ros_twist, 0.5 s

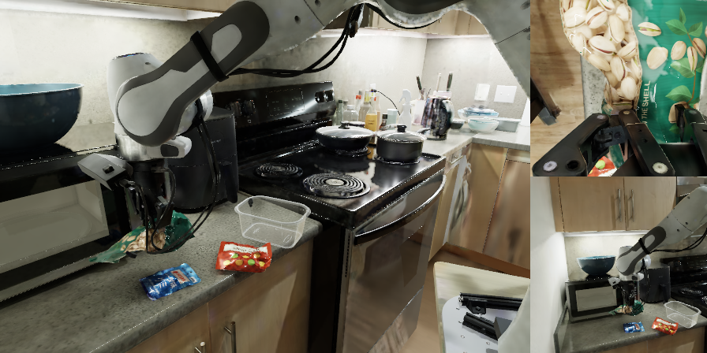R 697 36 126, 0 0 -100, 93 -37 0, 35. Camera 254 519 475, 36 -87 -34, -93 -38 0

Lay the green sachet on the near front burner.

twist: {linear: {x: 0.001, y: 0.000, z: 0.000}, angular: {x: 0.00, y: 0.00, z: 0.00}}
gripper: {position: 0.000}
